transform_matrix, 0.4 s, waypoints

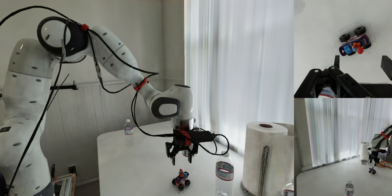R 564 -77 114, 0 2 -100, -97 26 1, 71. Camera 220 -557 523, 37 91 -19, 92 -38 -6
matrix: -0.260 -0.966 -0.002 0.564 -0.965 0.260 0.020 -0.077 -0.019 0.007 -1.000 0.114; gripper: 0.071

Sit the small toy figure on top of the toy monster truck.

matrix: -0.277 -0.961 -0.002 0.562 -0.961 0.277 0.001 -0.079 -0.001 0.002 -1.000 0.139; gripper: 0.088
